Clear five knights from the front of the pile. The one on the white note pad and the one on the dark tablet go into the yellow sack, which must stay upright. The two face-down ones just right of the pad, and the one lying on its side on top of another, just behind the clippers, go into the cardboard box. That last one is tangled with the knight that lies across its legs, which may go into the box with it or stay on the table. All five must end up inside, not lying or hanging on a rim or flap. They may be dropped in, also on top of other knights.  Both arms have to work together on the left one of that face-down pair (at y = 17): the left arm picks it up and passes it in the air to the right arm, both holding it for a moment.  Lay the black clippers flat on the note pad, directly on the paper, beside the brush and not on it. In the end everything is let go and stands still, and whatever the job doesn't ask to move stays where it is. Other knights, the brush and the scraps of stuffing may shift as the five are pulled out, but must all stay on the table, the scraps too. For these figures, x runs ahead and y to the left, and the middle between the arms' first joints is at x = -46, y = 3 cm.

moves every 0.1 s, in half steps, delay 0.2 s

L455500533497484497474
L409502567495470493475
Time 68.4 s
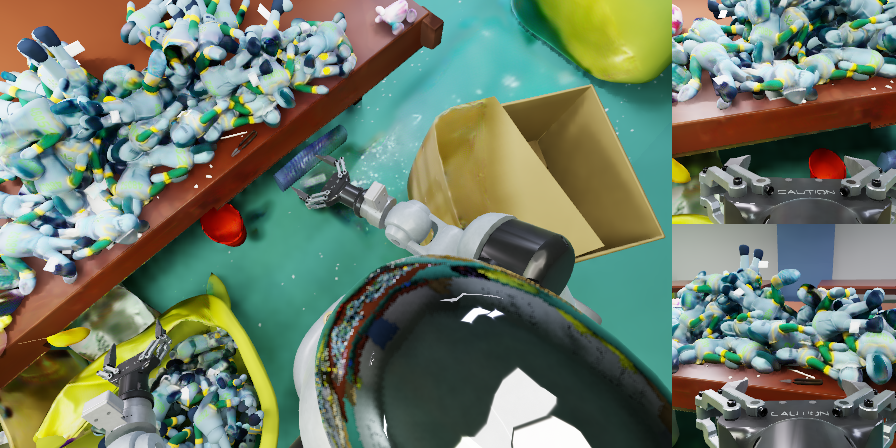C574 R474701345420525555557501582102e606681249 L386708251460560570587499550101e463657124

L391496586495466493481e360554598
L391504582494464492495e348516600
L389506575491466492500
L391510579492466491500
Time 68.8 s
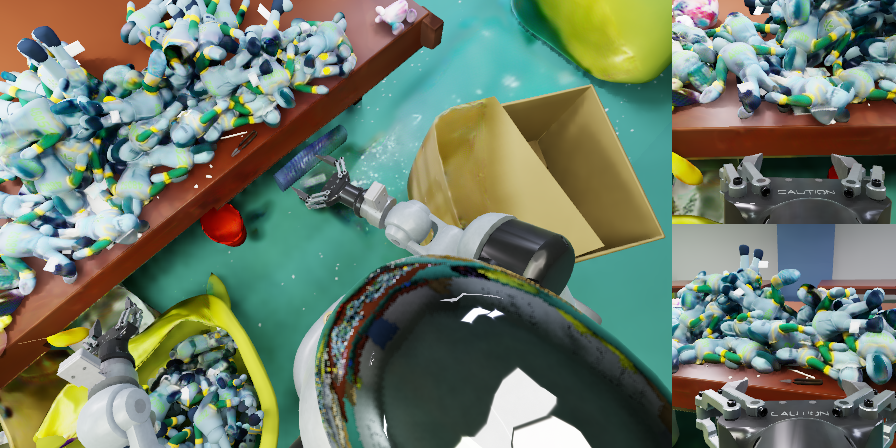C574 R474701345420525555557501582102e606681249 L369707264449563558574497567076e446667139

L390512580492464491500e404518649
L390510578491464492500e419510659
L388512576491464492500
L388518576492462491500
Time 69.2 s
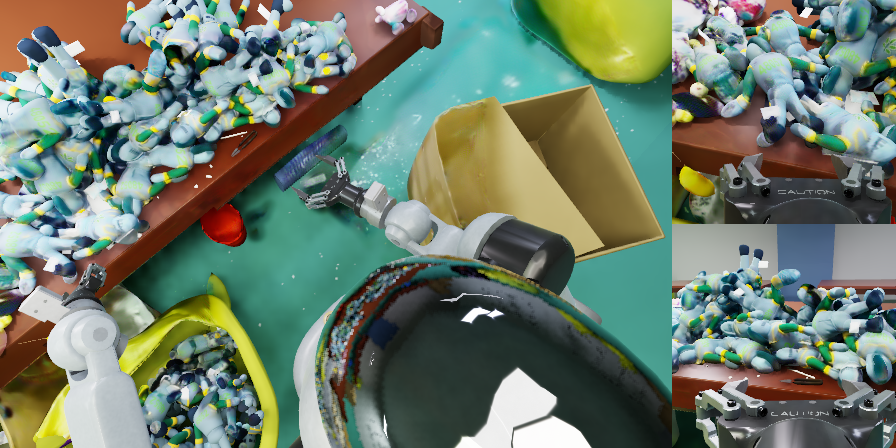C574 R474701345420525555557501582102e606681249 L343707283439569538552498586076e422671171

L402534559494470492500
L413548543495480493500e463458599
L428562521497488495500e464452556
L436558512496494499500
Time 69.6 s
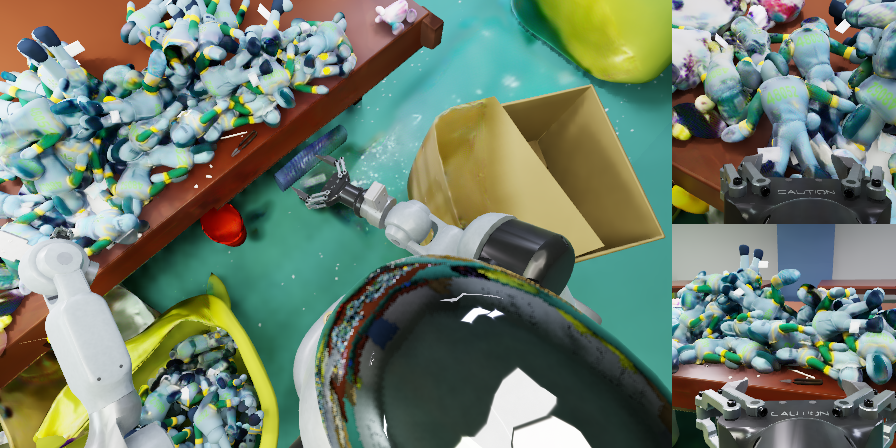C574 R474701345420525555557501582102e606681249 L324711297437573524534499594076e415670199

L466542500
L490518497
hold
hold
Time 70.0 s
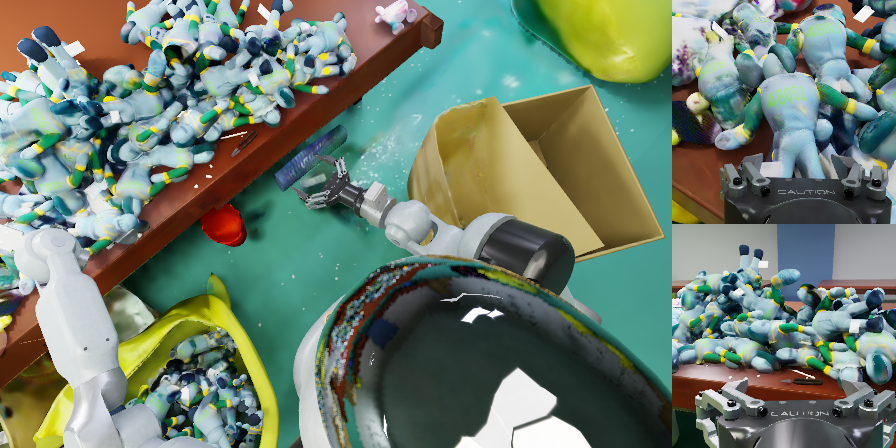C574 R474701345420525555557501582102e606681249 L316719299437574521531500595076e411665206

hold
hold
L486520504
L473540511
L468550507
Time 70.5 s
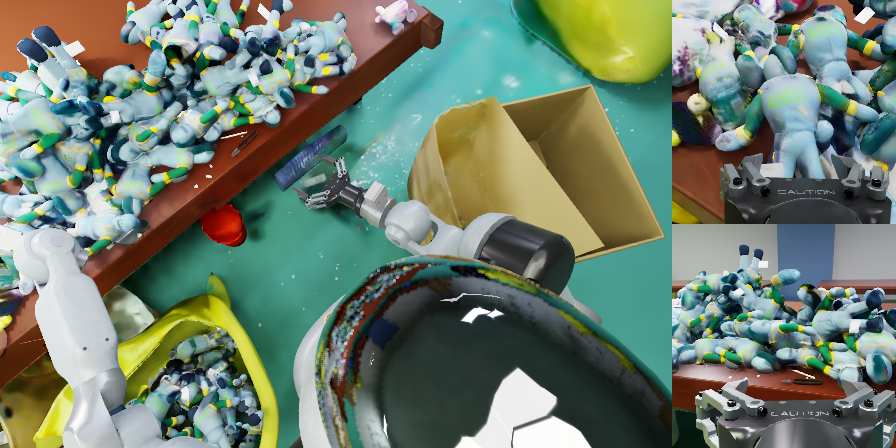C574 R474701345420525555557501582102e606681249 L315719300436574522532500595076e411665207

L468548505e489476530
L472536500e488474524
L477530497
L488520498
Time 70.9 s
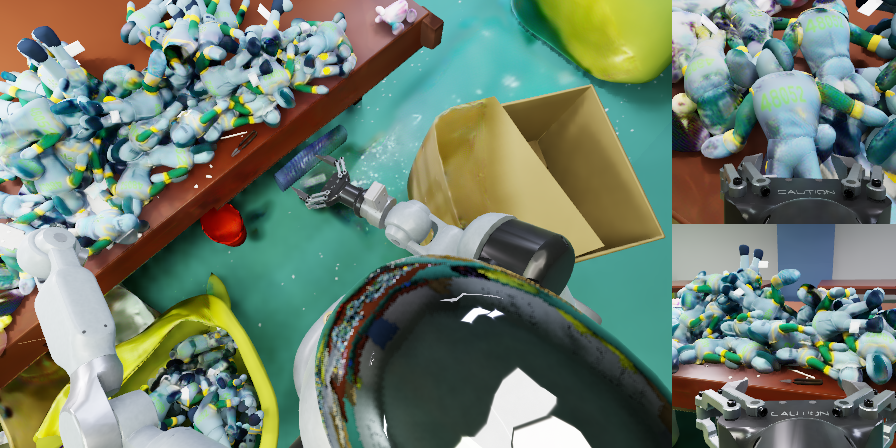C574 R474701345420525555557501582102e606681249 L308727302436574522532500595076e410662213

L497508497
hold
hold
L500500500500500500460
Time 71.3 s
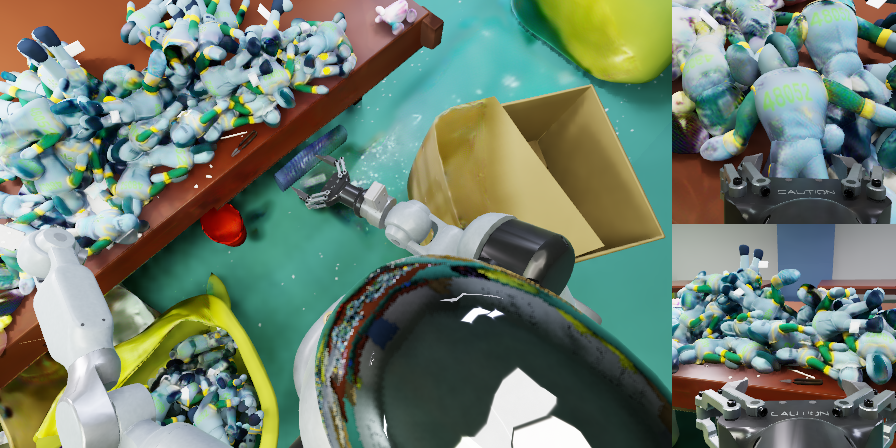C574 R474701345420525555557501582102e606681249 L307730302436574521531500595076e409661215

L500500500500500500460
L500500500500500500461
L500502500501500498477
L500502500501500498478
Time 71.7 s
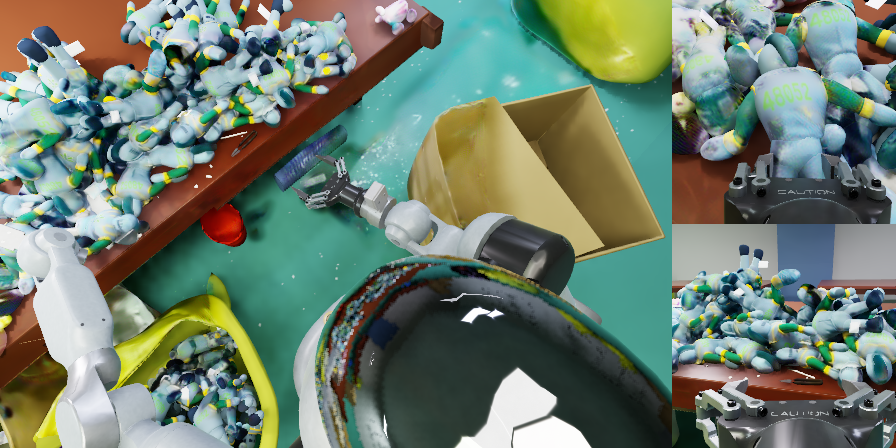C574 R474701345420525555557501582102e606681249 L307730302436574521531500595050e409660215

L500502500500500500478
hold
L492486504
L481470508
L477446509
L477424509
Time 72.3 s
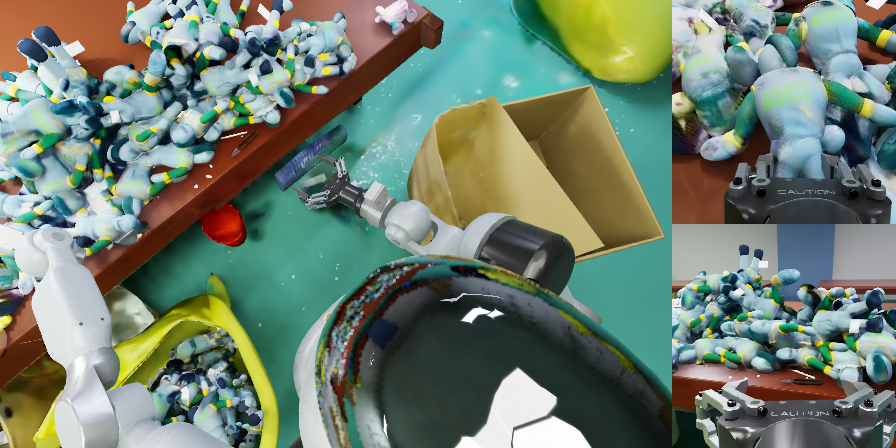C574 R474701345420525555557501582102e606681249 L307729302437575521531500595051e409660215

L482408506
L489408501e477462481
L497448503e483472486
L497478503
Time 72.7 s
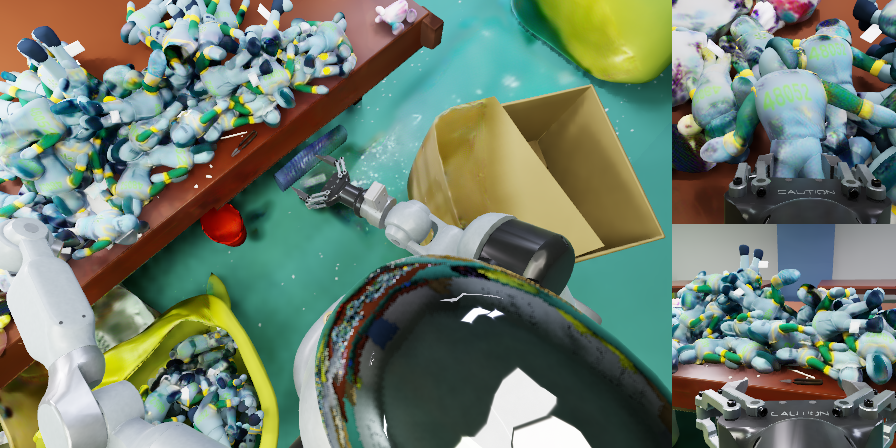C574 R474701345420525555557501582102e606681249 L303716303437575521531500595051e407655216

L503502500
hold
hold
hold
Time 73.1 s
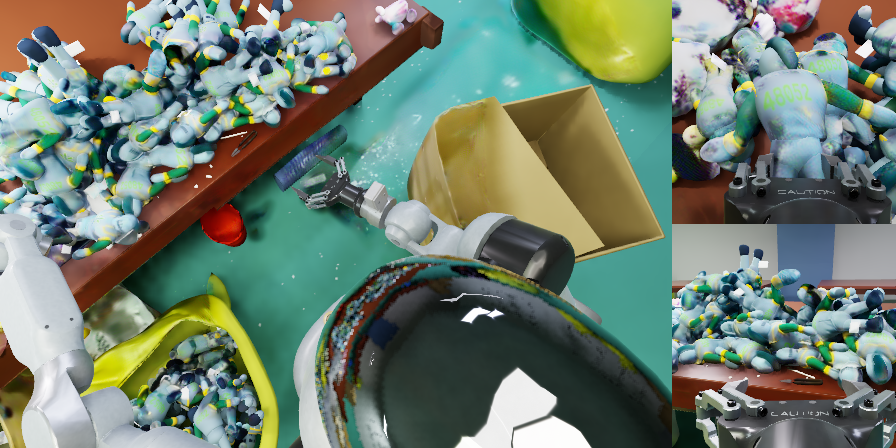C574 R474701345420525555557501582102e606681249 L303711303436574521531500595051e405653211

L523472478
L545444454
L558434436503502500490
L570440433503502500490e491486384
L580472413500500497490e498480374
L586490402498500496490
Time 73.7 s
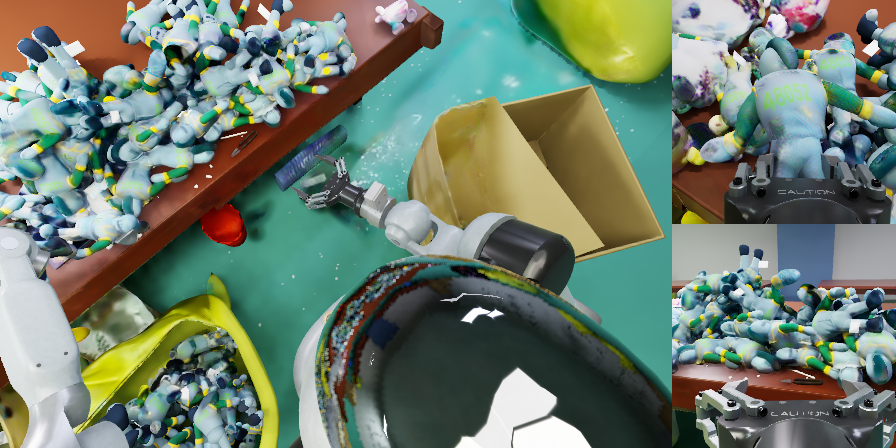C574 R474701345420525555557501582102e606681249 L312703291437575520530500595051e404654198

L589510395
L588506396500500497490
L589508395499498494490
L588506396499498494490e531438386
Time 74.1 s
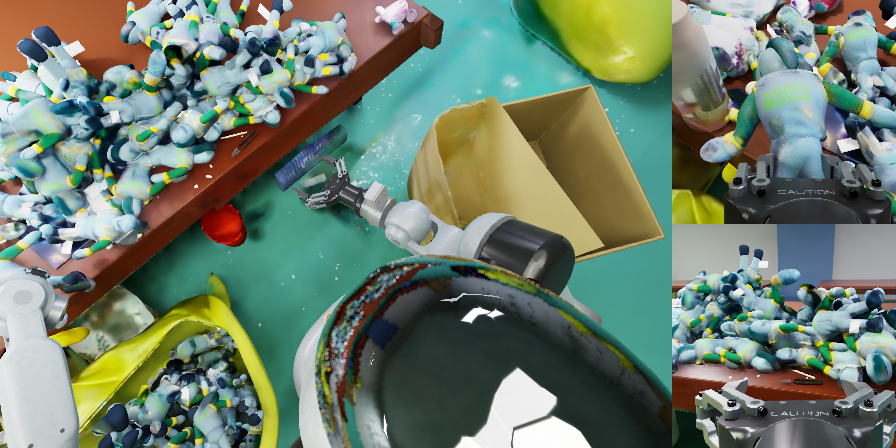C574 R474701345420525555557501582102e606681249 L331704267440578518528500596051e408648169

L586514395498498496490e536424390
L588522396498500496490
L590542400498500493490
L586552402498498493490
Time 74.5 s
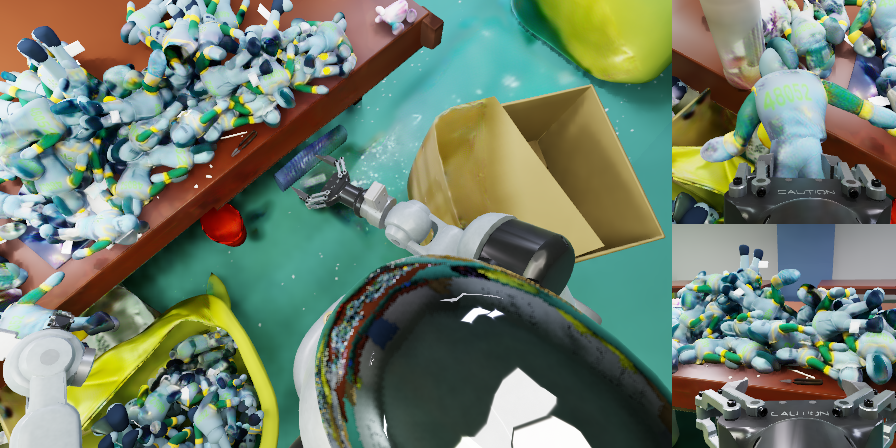C574 R474701345420525555557501582102e606681249 L348708244443581516526499597051e415635148

L584574411496498492490
L580586418496498492490
L573600430498498493490
L565608437497498495490
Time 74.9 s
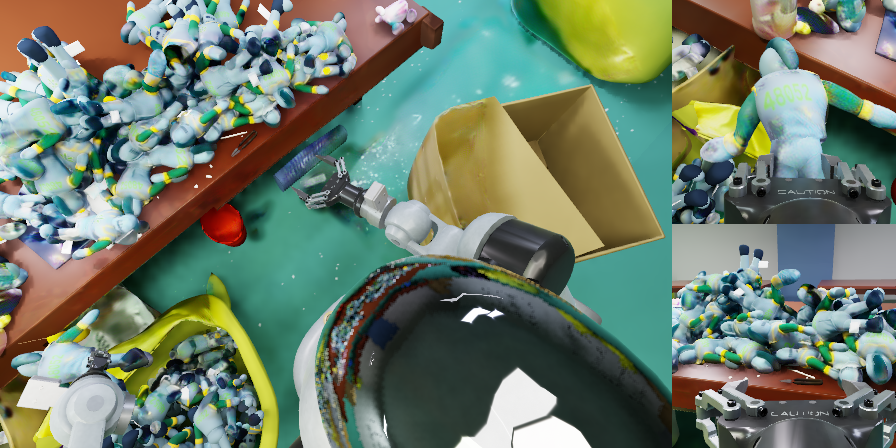C574 R474701345420525555557501582102e606681249 L365722226447584514523499597051e421622137

L560618443498498493490
L556622448498496493490
L545626452497496495490
L540630461498496493490
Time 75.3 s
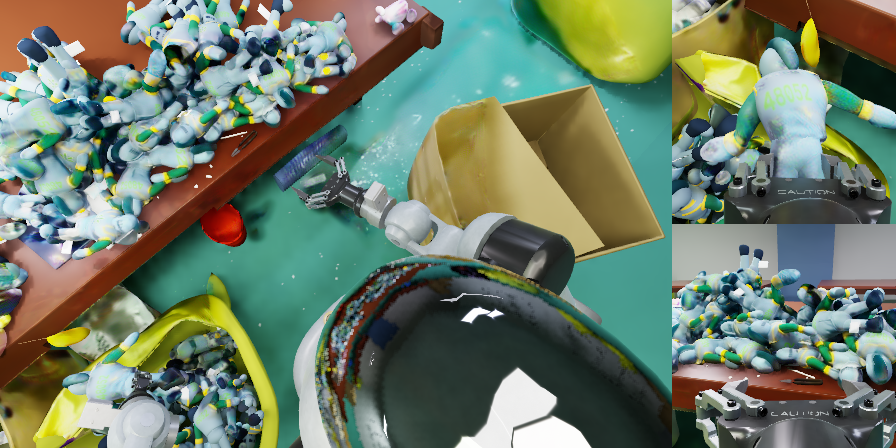C574 R474701345420525555557501582102e606681249 L377745215450586511521499598051e422624136

L526624465e520586504
L517614470e526588503
L508610478
L503610484
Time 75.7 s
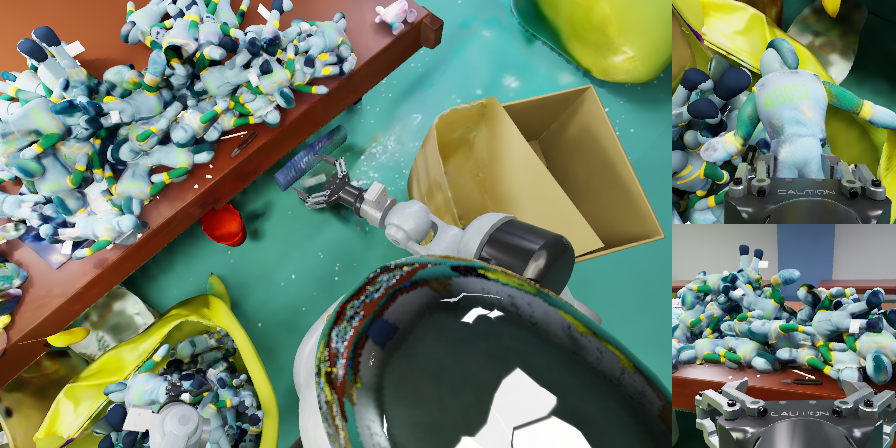C574 R474701345420525555557501582102e606681249 L385770208454588510520499598050e424639138

L501568486
L496522489
L488498498
L492498501
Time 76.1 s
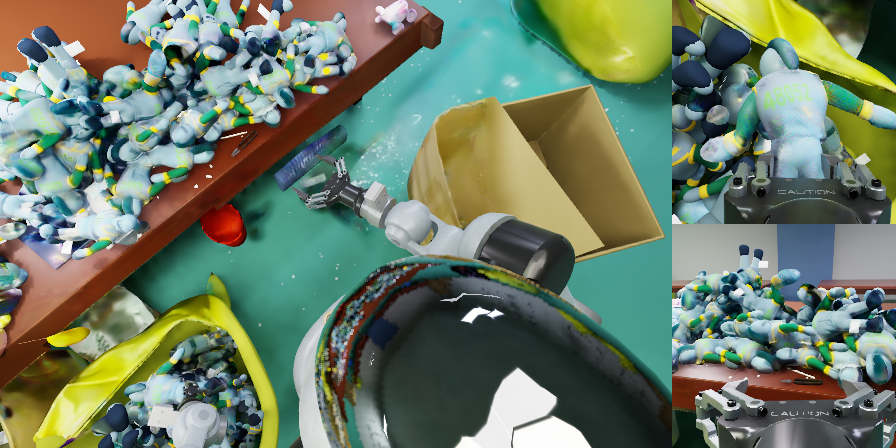C574 R474701345420525555557501582102e606681249 L387784206454588510520499598050e427650140

L492496501
L493498502
L496498502
hold
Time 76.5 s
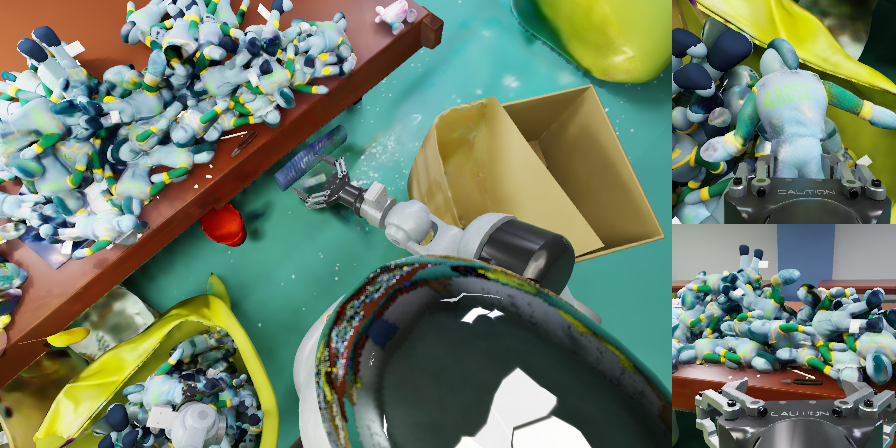C574 R474701345420525555557501582102e606681249 L386784206453588510520500598050e427650140

hold
L502500501500500500540
L500500500500500500540
L500500500500500500533
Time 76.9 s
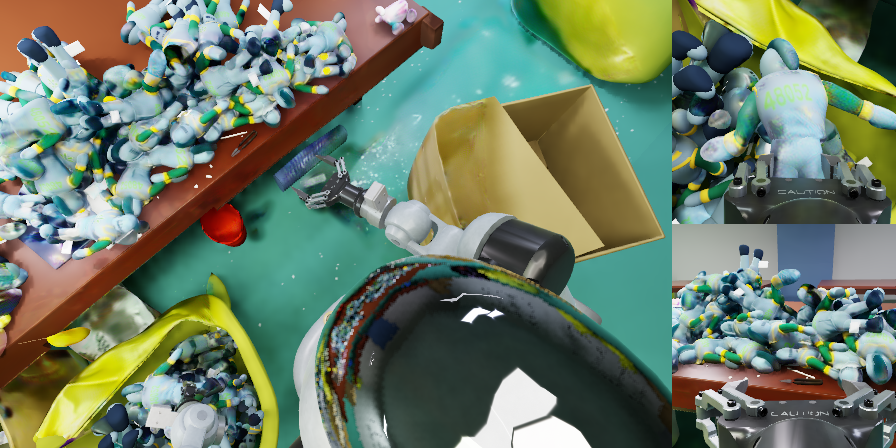C574 R474701345420525555557501582102e606681249 L386784206453588510520500598055e427650140

L502500501500500500514
hold
hold
hold
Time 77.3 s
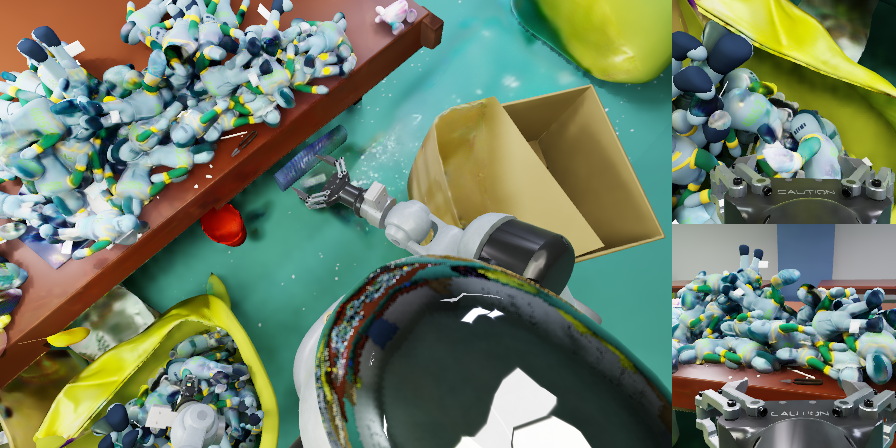C574 R474701345420525555557501582102e606681249 L385784206453588510520500598089e427650140

hold
L492452535
L484404570499498502500
L474376601503498503500
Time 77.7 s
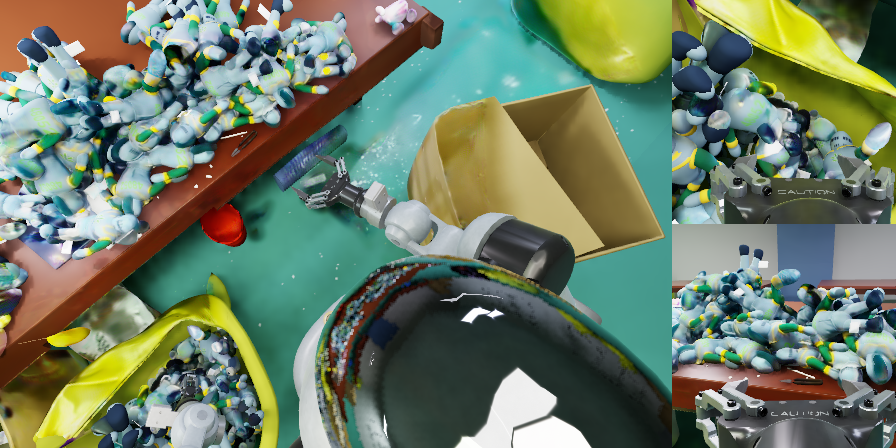C574 R474701345420525555557501582102e606681249 L386783207453588509519500598089e426649140

L484382598503498500500
L484382593502496501500
L484380595e492518519
L485382597504498501500e492530529
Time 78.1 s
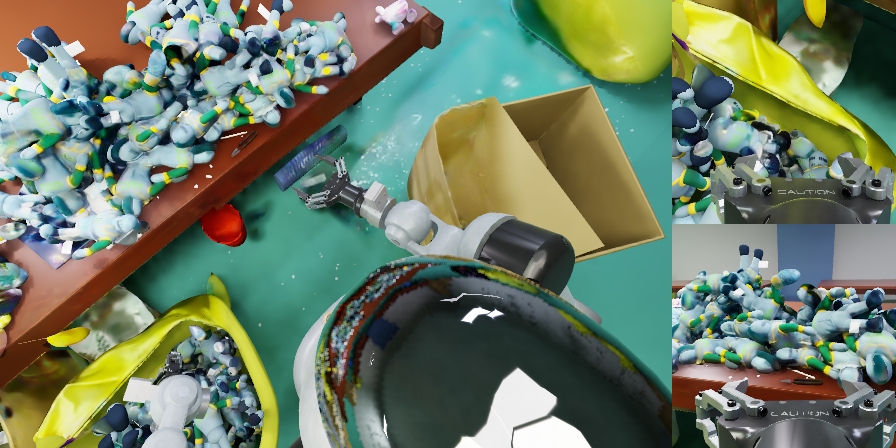C574 R474701345420525555557501582102e606681249 L381760224451587507516501599089e423647142

L483380597
L477386600502498501500
L472396606502496501500
L463412614
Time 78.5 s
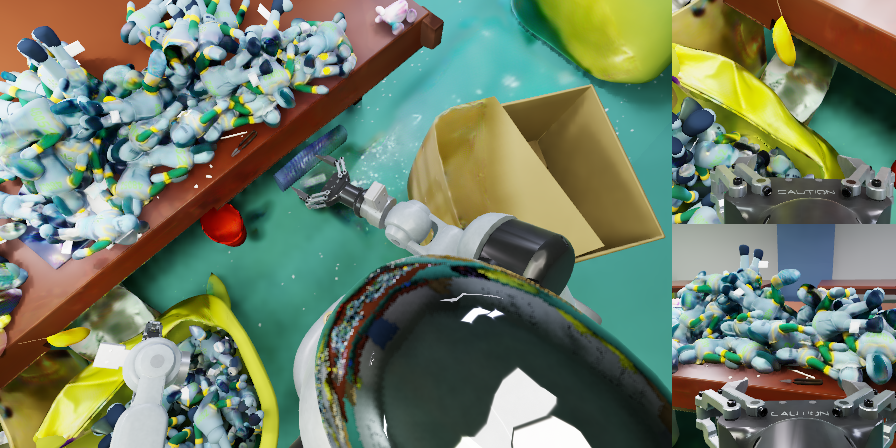C574 R474701345420525555557501582102e606681249 L376733245450586506514501599089e418652153

L454424615502496501500
L448444620500494503500
L435456617496494505500e427428629
L436484619
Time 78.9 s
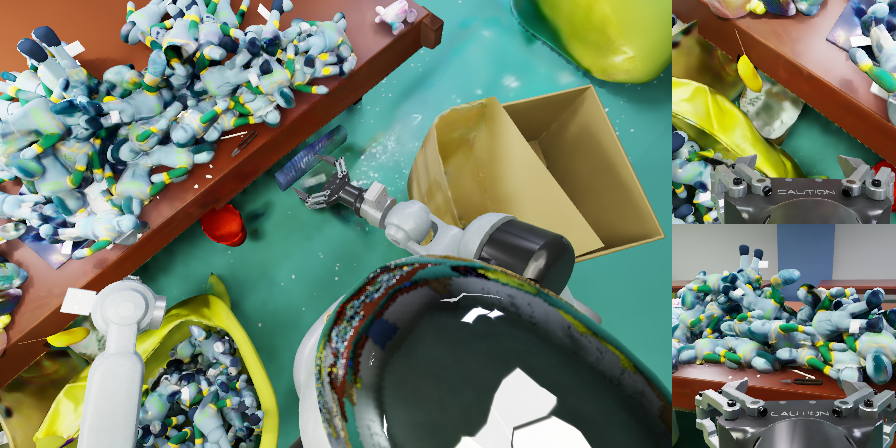C574 R474701345420525555557501582102e606681249 L368715270449585507511498599089e409654175

L428490622499494502500
L428502622499494502500
L425500622499494502500
L422516607499494502500e513480632
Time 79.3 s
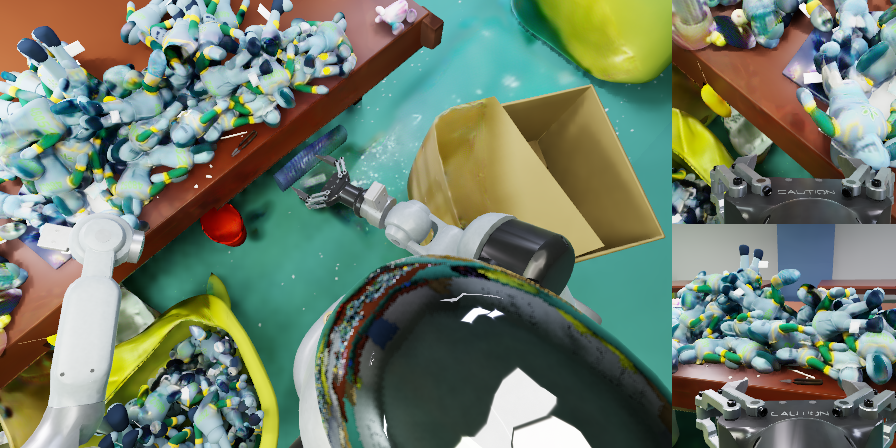C574 R474701345420525555557501582102e606681249 L356712297448585506510499600089e402648202

L419532592499494502500e524478626
L428556547496494499500
L437568513497494497500
L461546491
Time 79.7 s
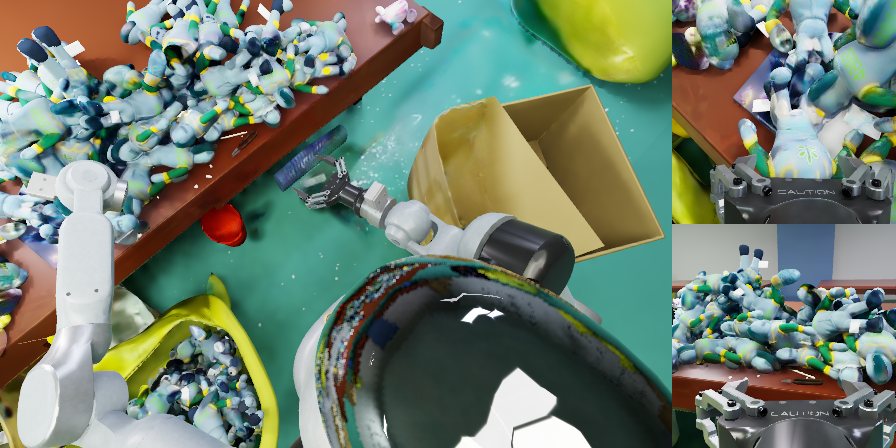C574 R474701345420525555557501582102e606681249 L342716318447585505508499600089e405646225

L486520489
L500504497
hold
hold
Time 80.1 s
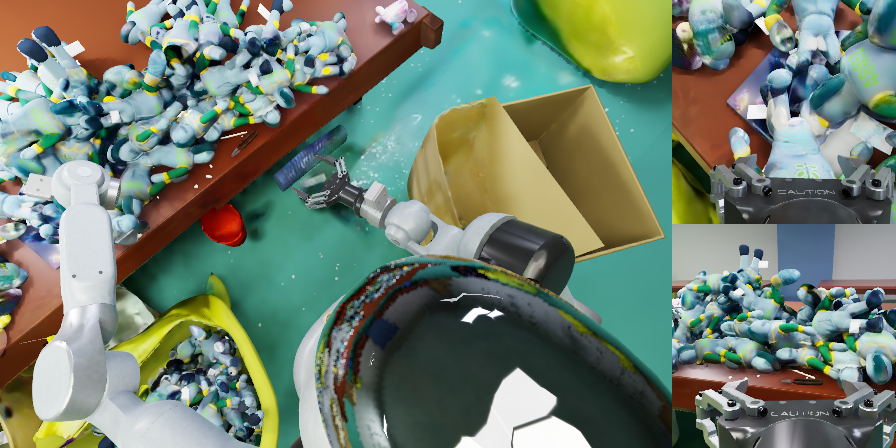C574 R474701345420525555557501582102e606681249 L337722317447585503506500600089e408647231

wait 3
L490522502
L481540505
L476548498
L473544496
L474540497
L477538497
